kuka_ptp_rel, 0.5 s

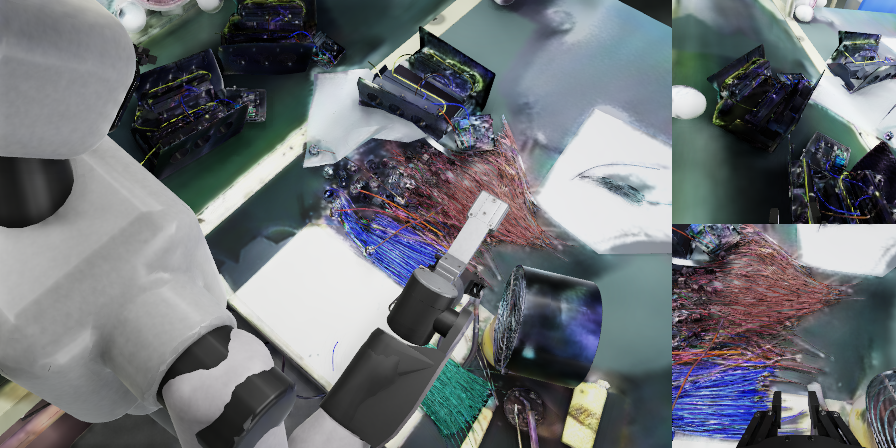R joints -15 16 4 -125 20 68 -3, 410 -249 101, 65 7 -76, 9 -100 -2, 24. L joints 32 35 -43 -102 -24 41 -55, 350 458 138, 70 -33 -63, -26 -94 21, 30. Camera -32 -374 973, 37 33 -87, 67 -74 0

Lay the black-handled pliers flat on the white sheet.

R: PTP_REL {A1 6.49, A2 18.06, A3 -7.97, A4 4.07, A5 62.58, A6 -0.38, A7 -50.59}
R: GRIP(23.9)
L: PTP_REL {A1 0.41, A2 0.22, A3 -0.80, A4 -0.27, A5 -0.18, A6 0.21, A7 -0.44}
L: GRIP(29.9)
